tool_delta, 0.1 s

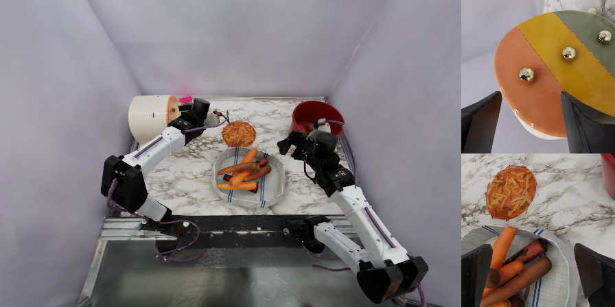R 242 623 394, -20 41 89, 93 36 4, 90. L -205 620 546, -26 51 82, 5 86 -52, 64. Camera 853, 0 87 49, 100 0 0

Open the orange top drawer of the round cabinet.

R500500500 L496487501505496502499
